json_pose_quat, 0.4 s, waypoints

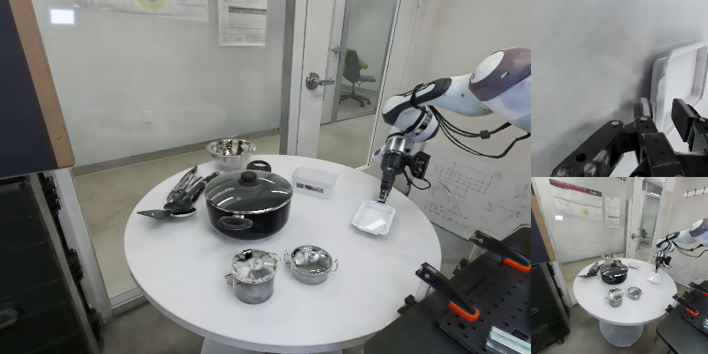R 513 -233 29, -35 71 -61, -26 55 79, 22. Camera 37 552 518, 74 -51 -45, -56 -83 3
{"arm": {"position": [0.513, -0.233, 0.029], "rotation": [0.104, 0.198, -0.874, -0.431], "gripper": 0.022}}

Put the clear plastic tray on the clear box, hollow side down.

{"arm": {"position": [0.507, -0.221, 0.025], "rotation": [0.105, 0.199, -0.874, -0.431]}}
